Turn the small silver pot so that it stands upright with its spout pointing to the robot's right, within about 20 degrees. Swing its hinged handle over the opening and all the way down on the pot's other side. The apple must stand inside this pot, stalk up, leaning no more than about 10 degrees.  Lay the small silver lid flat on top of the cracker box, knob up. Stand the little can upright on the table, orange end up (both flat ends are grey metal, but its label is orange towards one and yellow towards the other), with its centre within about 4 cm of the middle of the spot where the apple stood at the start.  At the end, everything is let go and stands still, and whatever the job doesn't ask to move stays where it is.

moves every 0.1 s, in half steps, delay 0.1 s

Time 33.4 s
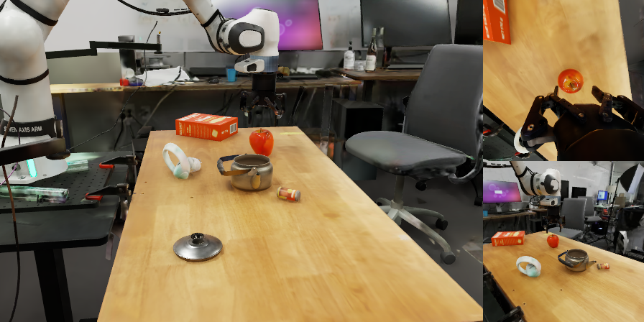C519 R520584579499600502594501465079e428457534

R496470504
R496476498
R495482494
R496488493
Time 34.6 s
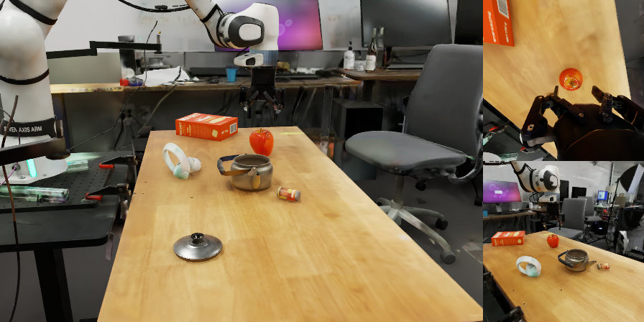C519 R520580579499600501593501463079e427456534

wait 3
R501506501
R501510501
R501524501
R501536501
R501554501
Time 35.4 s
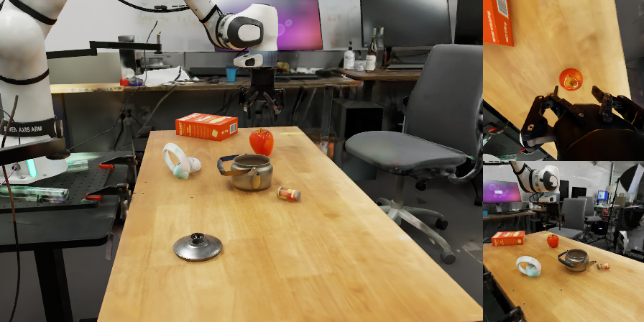C519 R519582579500600501593500463079e427456534

R504570502
R506572503
R508570503
R511554503
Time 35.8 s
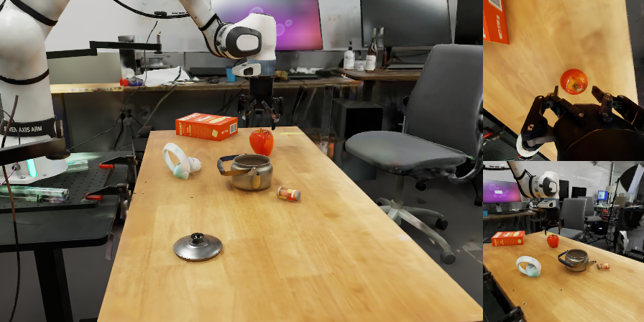C519 R518590579500600501593501464079e429458535

R513540505
R514526506
R514518506
R512514508
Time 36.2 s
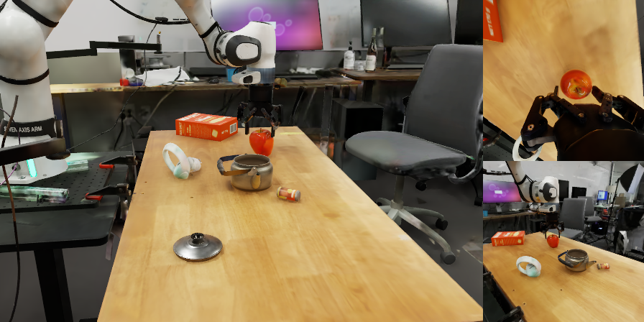C519 R518593578500600501593501463079e430461536

R512514508
R512514508
R514516506
R512514508500500500460
R511512506500498500460
R510506505500498500460
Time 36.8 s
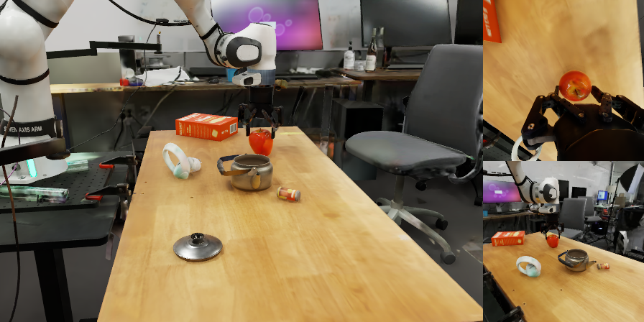C519 R519594579500600501593500463072e431462536

R504508502499498501460
R500508497499500501460
R497508497500500503460
R496508496
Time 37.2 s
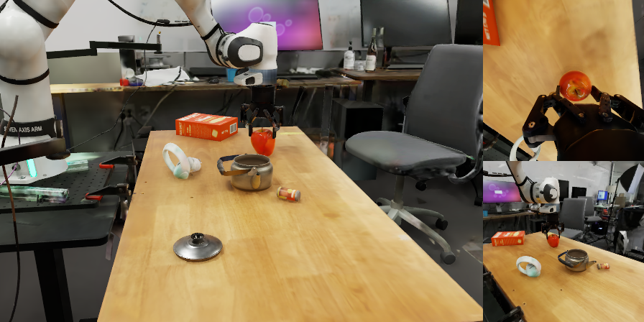C519 R520594580501600501593500463072e431462537

R496508496
R496508496
R495508494
R493500495
R493492495
R493470495
R493448495
R493414495
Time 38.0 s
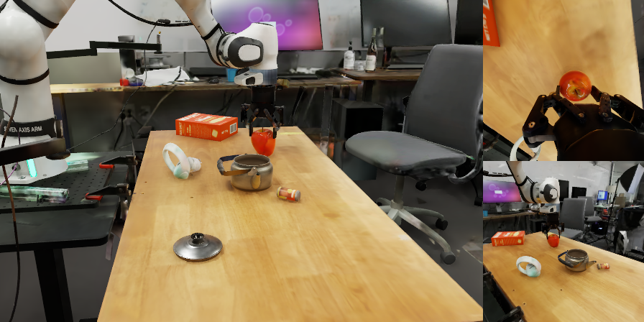C519 R521594580501600502593500463072e431461536

R489384494
R485374492
R481376491
R479402489
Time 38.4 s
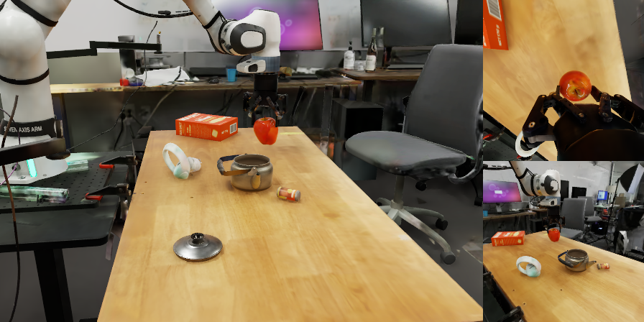C519 R522581581501600502593500463072e428458535

R478428488
R478454488
R478470488
R478478488
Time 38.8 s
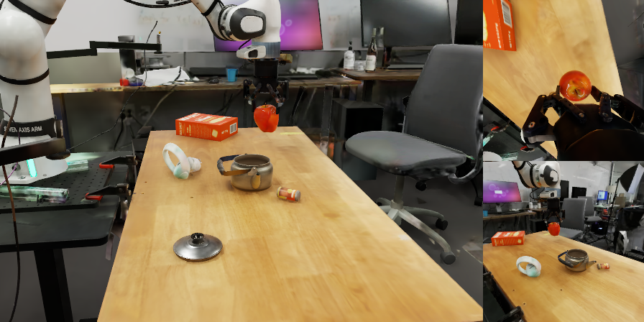C519 R522575581501600502593500463072e425455534

R478478488
R482478489
R483482491
R488488492
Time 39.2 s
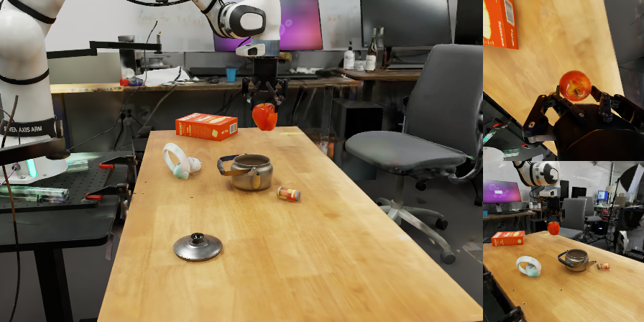C519 R521572580500600501593501463072e424453533

R490496495
R496502498
R500504500
R503504500
